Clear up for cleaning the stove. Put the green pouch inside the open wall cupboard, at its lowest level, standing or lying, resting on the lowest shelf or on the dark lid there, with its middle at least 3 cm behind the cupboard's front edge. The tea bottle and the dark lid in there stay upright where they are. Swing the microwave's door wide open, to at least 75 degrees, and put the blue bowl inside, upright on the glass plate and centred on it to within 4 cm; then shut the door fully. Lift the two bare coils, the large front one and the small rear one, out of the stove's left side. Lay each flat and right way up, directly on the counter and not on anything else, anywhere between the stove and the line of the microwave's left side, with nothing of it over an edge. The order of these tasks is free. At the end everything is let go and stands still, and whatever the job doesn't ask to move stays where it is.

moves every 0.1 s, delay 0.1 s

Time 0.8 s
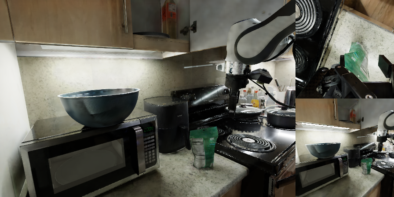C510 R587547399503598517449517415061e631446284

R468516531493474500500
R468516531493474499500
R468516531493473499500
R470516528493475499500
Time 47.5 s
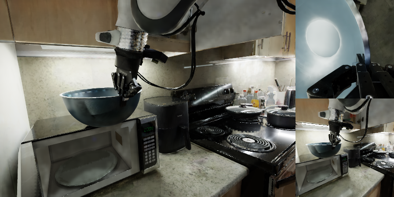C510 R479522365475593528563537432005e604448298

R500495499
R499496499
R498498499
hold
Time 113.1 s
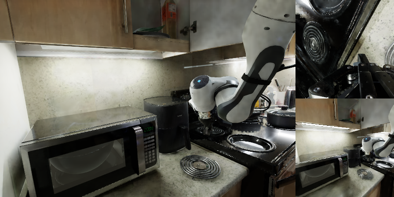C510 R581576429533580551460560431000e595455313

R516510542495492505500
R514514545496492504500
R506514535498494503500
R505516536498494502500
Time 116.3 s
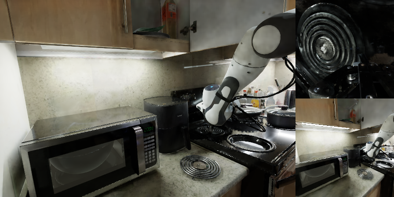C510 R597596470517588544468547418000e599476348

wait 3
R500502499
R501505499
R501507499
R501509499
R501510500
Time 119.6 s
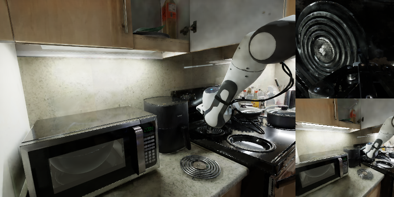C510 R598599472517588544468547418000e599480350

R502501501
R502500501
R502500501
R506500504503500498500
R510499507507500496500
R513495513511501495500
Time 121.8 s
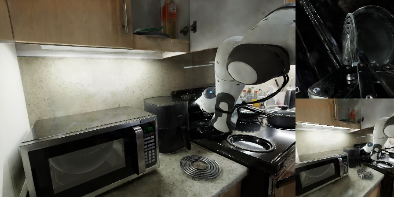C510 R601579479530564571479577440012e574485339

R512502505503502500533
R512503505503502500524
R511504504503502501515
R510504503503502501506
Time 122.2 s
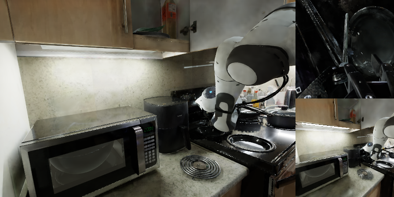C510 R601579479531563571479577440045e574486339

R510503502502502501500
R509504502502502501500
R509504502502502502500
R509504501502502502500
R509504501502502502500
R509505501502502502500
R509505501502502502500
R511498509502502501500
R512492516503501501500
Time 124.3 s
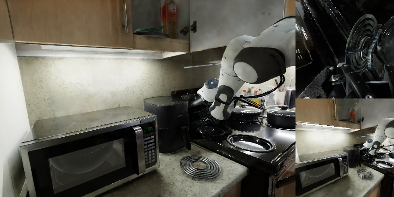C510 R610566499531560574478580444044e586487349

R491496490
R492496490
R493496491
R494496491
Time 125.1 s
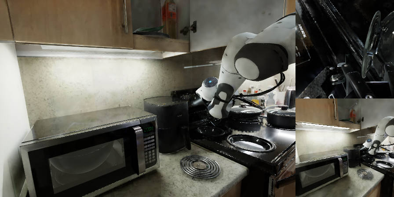C510 R607565498530562573478579442044e587485348

R501499496
R501500497
hold
hold
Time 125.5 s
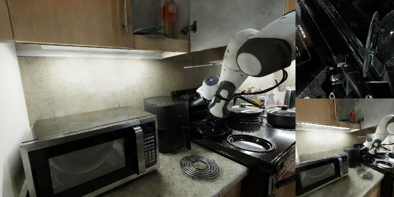C510 R608565496530562572477578442044e588483347

hold
hold
hold
hold
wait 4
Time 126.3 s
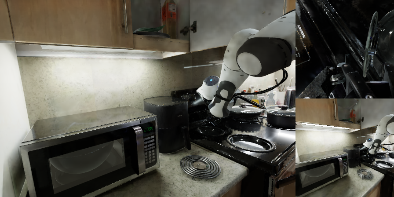C510 R608565496530562572477578442044e588483347

R501500502
R501500502
R501500502
R501500502
R501500502
R499507498500499500500
R497514493498499501500
R495520489497499502500
R493524486496499502500
R491525485495499503500
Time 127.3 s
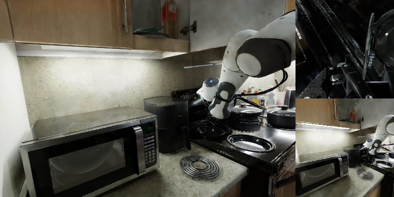C510 R607569494530564571477577440044e587483347

R491525485495499504500
R493518489496499503500
R495510494498499503500
R497503498
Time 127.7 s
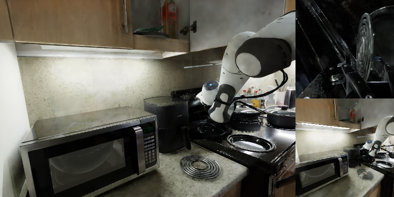C510 R606575490529567568476574437044e586483347

R498500499499500502460
R498500500499500502460
R498500500499500502460
R499499500500500502469
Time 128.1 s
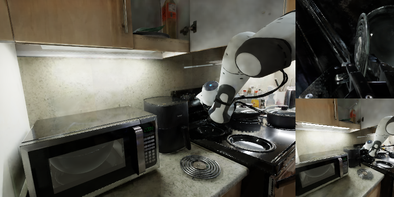C510 R605576490529567568476574437023e586483347

R499498500500500502478
R500497501500500502485
R500497501500500502485
R500497501500500501485
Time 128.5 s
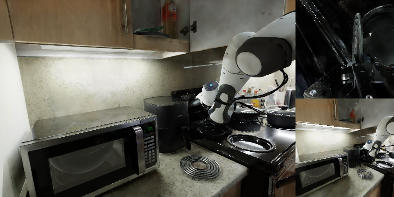C510 R605576490528568568475573437016e587483347

R499497500
R499498500
R499498500
R499498500
R497483497
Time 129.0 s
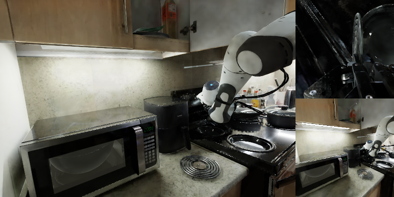C510 R605576490528568568474573437016e588482347

R496468493
R496470492
R499478491
R502491490
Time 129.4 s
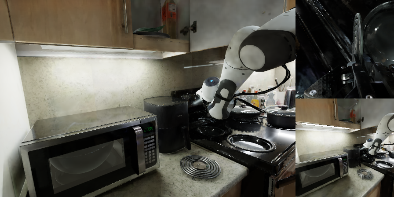C510 R603568490526567569475574438016e589480346

R504499490
R504503492498501498490
R504502493
R503500495
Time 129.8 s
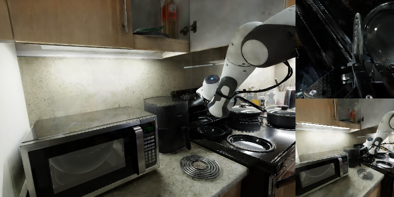C510 R604568489526568568474573437016e589478344

R502498497
R501497498
R501498499
hold
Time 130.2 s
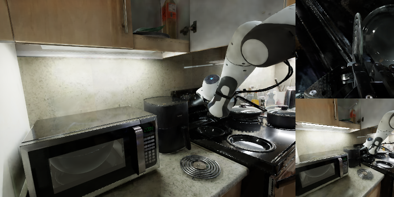C510 R604568488527568568475573437016e588478344

hold
hold
hold
hold
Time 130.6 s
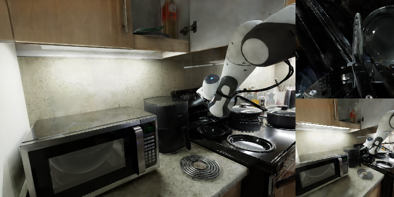C510 R605568488528568568475573436016e588477343

R495495487
R491491474499500501490
R487486461
R487488465
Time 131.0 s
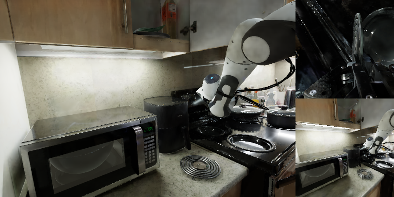C510 R603566484528568568477573436016e587475340

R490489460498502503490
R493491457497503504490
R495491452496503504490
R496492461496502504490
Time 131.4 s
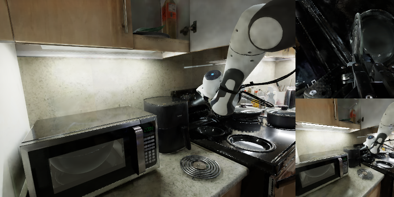C510 R601563472528570565475571434016e586468331

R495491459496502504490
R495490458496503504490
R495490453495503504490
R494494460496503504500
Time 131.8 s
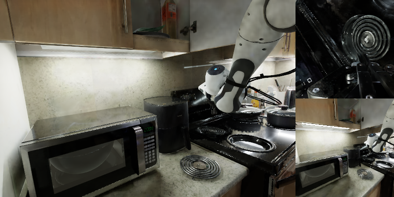C510 R600560461528573562473568432001e589461323

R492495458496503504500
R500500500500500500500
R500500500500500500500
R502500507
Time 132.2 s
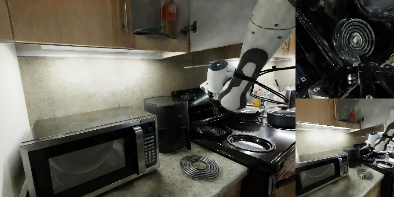C510 R599560453527576559471565430001e591457317

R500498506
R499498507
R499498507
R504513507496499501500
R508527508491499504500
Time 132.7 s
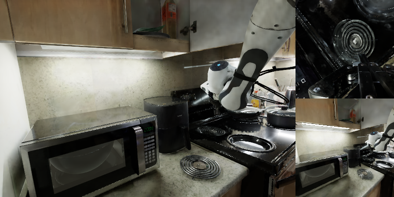C510 R599561453527576559471565429001e593458319

R512535510488499506500
R514537511487499507500
R513536511486499508500
R510535509487499507500
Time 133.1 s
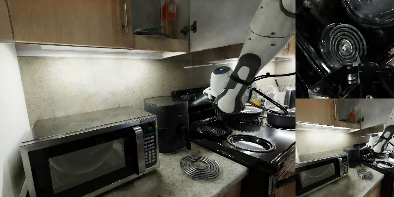C510 R604574454521586547469551420001e598460327

R506527508490500506500
R505526508491500505500
R504527508492500504500
R504528508492500503500
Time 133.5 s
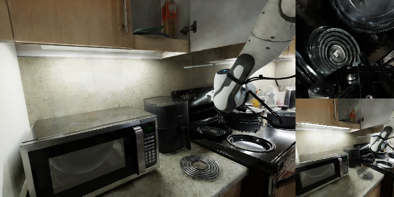C510 R606579454516590540468543416001e602461332

R505528509493501503500
R504526509494501503500
R504524509495501502500
R504523508495501502500
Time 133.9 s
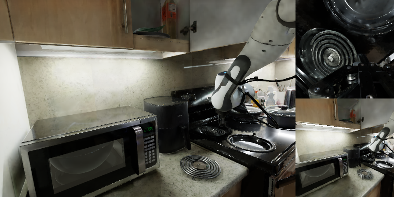C510 R607583455514593535467538413001e604463335

R503522508495501502500
R503522508495501502500
R503521508496501502500
R502518507497502502500
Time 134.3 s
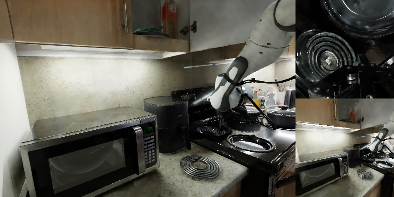C510 R608586455513594532468535412001e604464337

R502516506498502502500
R501514506498502502500
R500513505
R501513505
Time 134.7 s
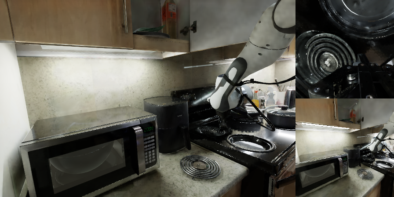C510 R608587455513594531467534412001e605465338

R501513505
R501512505
R501509505
R500504503
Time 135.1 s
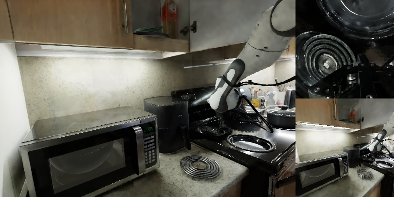C510 R609590456512595530466532412001e604466340

hold
R499498500
R500497499
R500498498
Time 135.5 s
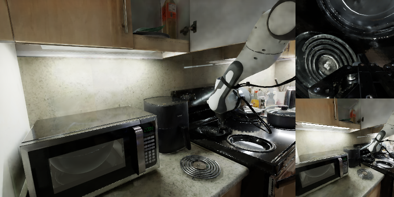C510 R609590457512595530466532412001e604467341

R500498497
R500499497
R500499497
R500499497
R500499497
R500499497
R500499497
R500499497
R500499497
R500498498
R500498498
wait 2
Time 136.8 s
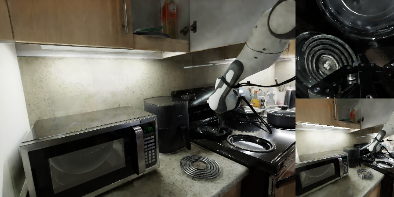C510 R609590457512595530465532412001e604467340

hold
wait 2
R499508500
R499515499
R498521499
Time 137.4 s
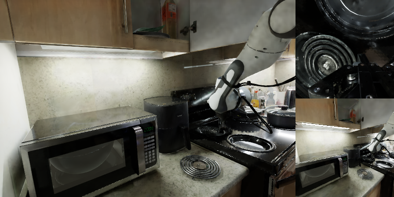C510 R609590456512595529465531412001e604467340

R498526501
R499527505
R499526509
R500520515503500500500
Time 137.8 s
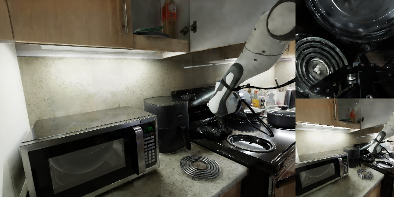C510 R608596453512595527466530411001e604468341

R500513521503500500500
R500508526503500500500
R500506529503500500500
R500506530
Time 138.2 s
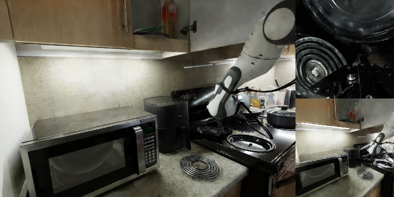C510 R608597456512595528466531411001e603470344

R500508529
R500509528
R499509527
R499509526
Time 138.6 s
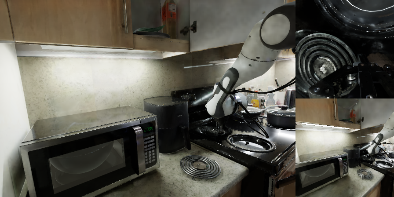C510 R607597460512595529466532411001e603472346

R499509525
R500509524
R500509523
R500509522
